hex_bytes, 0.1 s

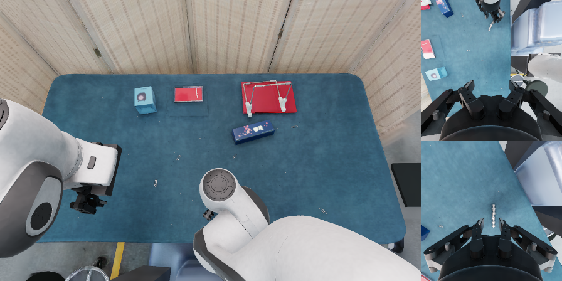R 20 799 103, 2 100 2, -55 3 -83, 38. L -251 545 115, 1 100 1, -8 1 -100, 85. Camera 866, 0 92 38, 100 0 0

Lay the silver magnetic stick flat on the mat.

7FC80282D7F97F67F28E8800800800800800800003
